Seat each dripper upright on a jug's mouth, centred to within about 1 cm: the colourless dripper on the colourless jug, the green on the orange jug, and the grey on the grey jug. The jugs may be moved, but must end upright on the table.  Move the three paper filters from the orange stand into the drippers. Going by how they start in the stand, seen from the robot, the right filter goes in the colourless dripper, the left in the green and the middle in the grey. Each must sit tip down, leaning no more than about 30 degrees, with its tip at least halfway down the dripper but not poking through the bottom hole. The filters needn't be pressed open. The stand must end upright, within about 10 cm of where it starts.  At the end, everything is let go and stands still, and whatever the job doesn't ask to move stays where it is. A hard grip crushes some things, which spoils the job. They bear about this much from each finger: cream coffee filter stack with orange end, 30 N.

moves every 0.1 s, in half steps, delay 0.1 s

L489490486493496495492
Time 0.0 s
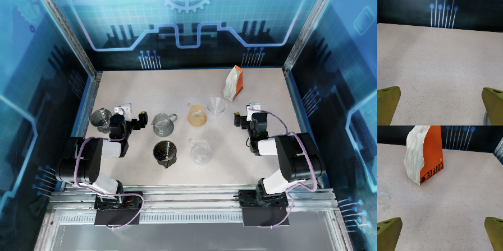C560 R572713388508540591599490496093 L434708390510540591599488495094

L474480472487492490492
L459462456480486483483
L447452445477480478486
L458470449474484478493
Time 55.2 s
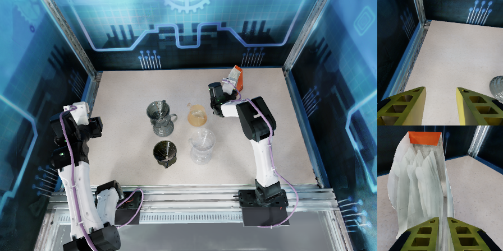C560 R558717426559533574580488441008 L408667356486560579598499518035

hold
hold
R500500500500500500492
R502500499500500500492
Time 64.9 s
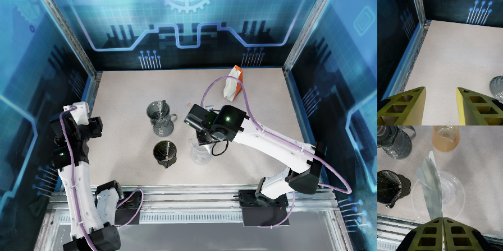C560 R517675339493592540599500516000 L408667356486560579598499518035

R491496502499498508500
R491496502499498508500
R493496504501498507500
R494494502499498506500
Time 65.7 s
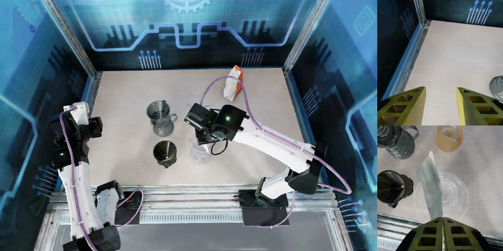C560 R516675339491592538599503516000 L408667356486560579598499518035

R502494499
R502494499
R502494499
R502496499
hold
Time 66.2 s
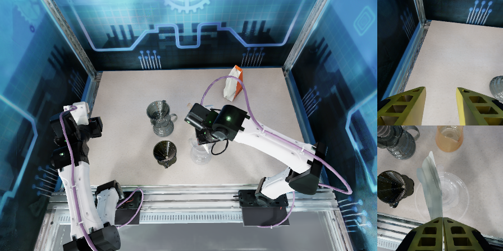C560 R516675339490592539599503517000 L408667356486560579598499518035

hold
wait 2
R500498500500500500514
R500498500500500500509
R500498500500500500507
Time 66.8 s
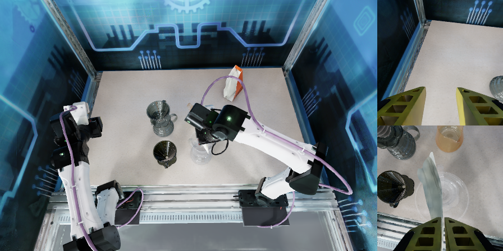C560 R516674339490592539599504517007 L408667356486560579598499518035

hold
hold
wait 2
R503476495
R507454486
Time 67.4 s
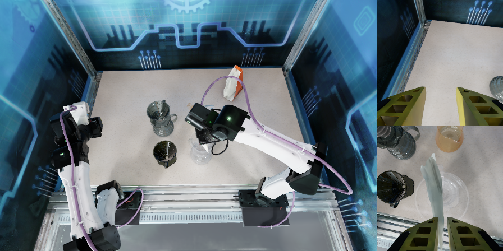C560 R516674339490592539599504517010 L408667356486560579598499518035

R521450513507506496506
R538466539511514488506
R546498565513518479512
R550514586516522476509
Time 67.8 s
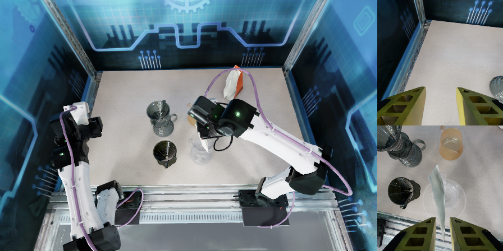C560 R517665341487589544599508514017 L408667356486560579598499518035

R544526594518520475505
R536532597521518475507
R529536601522518477507
R527542605523518478500
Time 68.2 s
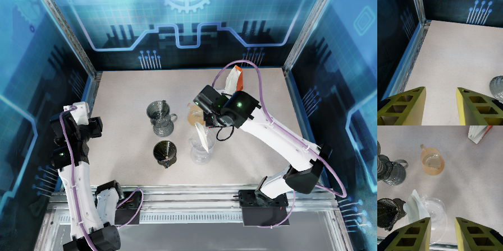C560 R525665353498586551600500503028 L408667356486560579598499518035

R526546606523518478500
R526548606525518480500
R524548605525518480500
R524550605526518481500
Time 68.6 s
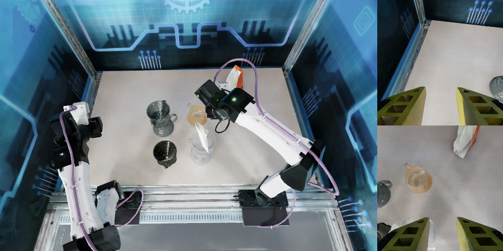C560 R529670366510580559600493494029 L408667356486560579598499518035

R524550605526520481500
R526550603526520481500
R526550603527520480500
R529550604527520480500
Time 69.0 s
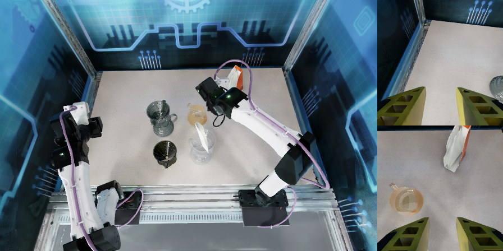C560 R533676379520573565598488484029 L408667356486560579598499518035

R530550602526522481500
R532550601527522483500
R532552598527522483500
R534554594526522481500
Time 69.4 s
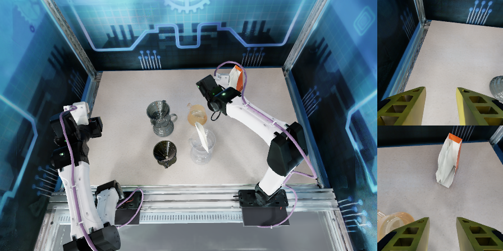C560 R537683392530564571595484473029 L408667356486560579598499518035

R532558593526524481500
R533562590527524480500
R533568584527524480500
R533574574526524481500
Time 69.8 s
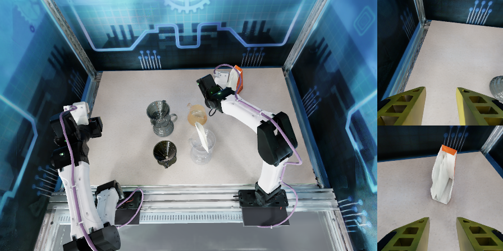C560 R541690405541554574591482463029 L408667356486560579598499518035

R531572563526524484500
R528566550524522485500
R525558539520520486500
R523546528517516489500
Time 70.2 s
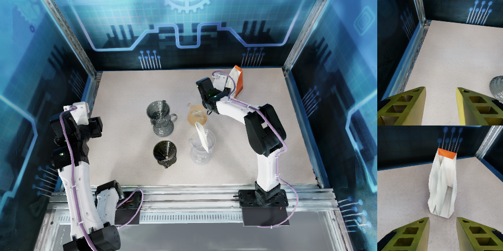C560 R543699414549544575587481454029 L408667356486560579598499518035

R523544522514516489500
R521542516511514488500
R520548512507514489500
R520550509504512489500
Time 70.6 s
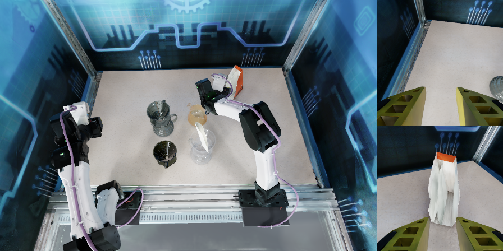C560 R544702418553538576584483449029 L408667356486560579598499518035

R521548506505512491500
R521546506505512491500
R521546506505512491500
R521546503502510490500
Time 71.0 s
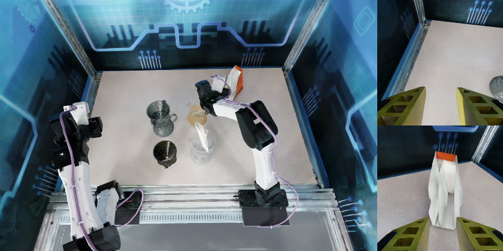C560 R544704419555535576583484447029 L408667356486560579598499518035

R520542499500510490500
R519538497498508491500
R517538496498508491500
R517538496496508493500
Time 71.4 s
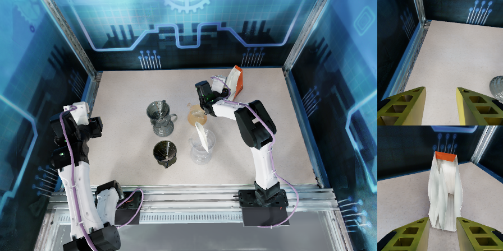C560 R544705420556533576582484446029 L408667356486560579598499518035

R517538496496508493500
R516536494496506493500
R512522495499504496500
R506508498
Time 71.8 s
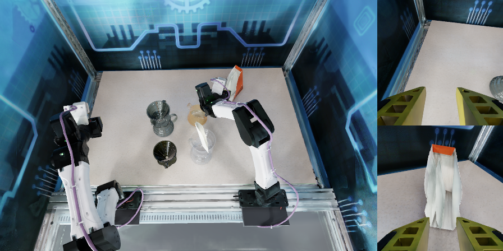C560 R546710419559532574580481444029 L408667356486560579598499518035

hold
hold
hold
hold
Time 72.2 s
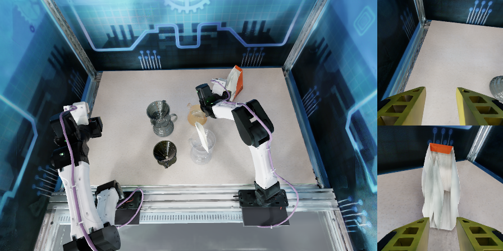C560 R547710419560531574580481443029 L408667356486560579598499518035

hold
R508510509497500497488
R515520518496502495488
R514520520496502495492
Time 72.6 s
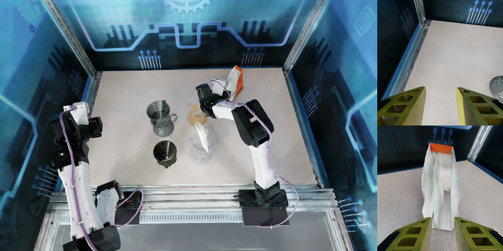C560 R547711420560531573580480443022 L408667356486560579598499518035

R515516524497502497491
R507500528500500497491
R504492530
R503492529
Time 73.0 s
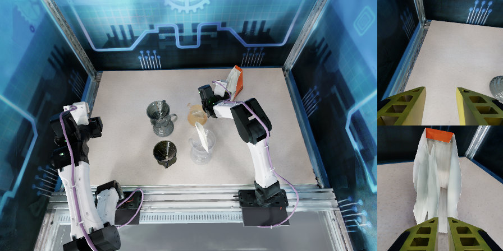C560 R551716421563532571578474442009 L408667356486560579598499518035

R503494526503498500500
R502494527
R500494528501498502500
R500494528
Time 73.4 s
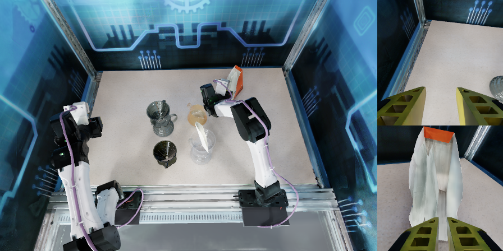C560 R553717424564531570577473442008 L408667356486560579598499518035

R498494525501498502500
R494494518
R492492515
R489492512
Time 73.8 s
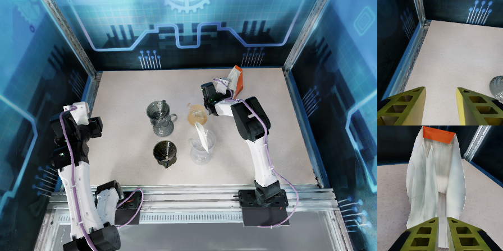C560 R554717425565531569576472441008 L408667356486560579598499518035

R489490512503496503500
R490490513503496503500
R490492510
R494496508
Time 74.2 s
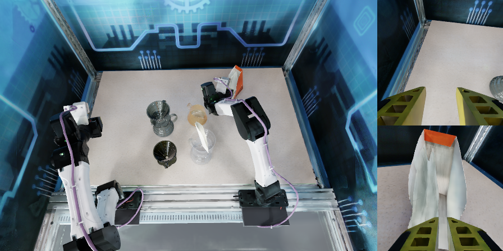C560 R554716426565530570576472441008 L408667356486560579598499518035

R494502505
R494502502
R496502501
hold
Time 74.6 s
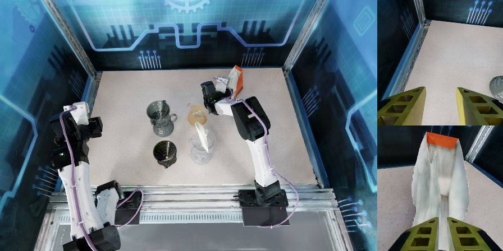C560 R553716427564531571577473442008 L408667356486560579598499518035

hold
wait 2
R504502505
R508504506
R513506510500500503500
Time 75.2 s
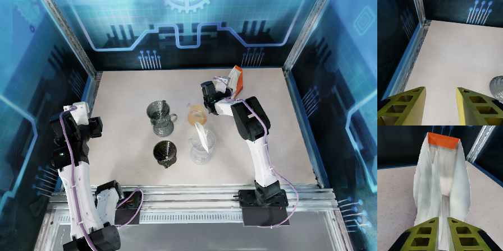C560 R553716427563531571577473443008 L408667356486560579598499518035

R517504512
R513502510
R509500508
R501500504
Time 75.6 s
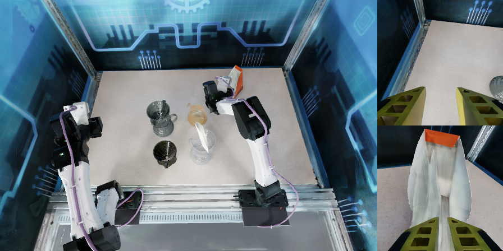C560 R555717428563532571577474443008 L408667356486560579598499518035

hold
hold
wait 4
R503500500500500500492
R503500500500500500492
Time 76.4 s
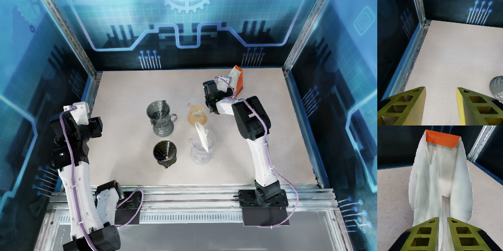C560 R555717429563532571578474443004 L408667356486560579598499518035

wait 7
R494488492
R489476486
R483464480
R481454474
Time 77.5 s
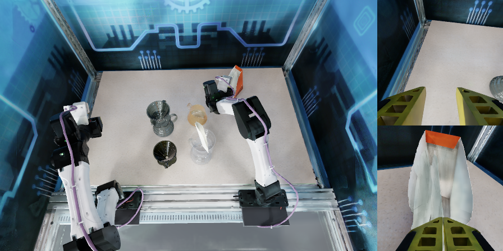C560 R555717429563532571578474443000 L408667356486560579598499518035

R485454476
R486454477
R493454482
R497454484504504499500
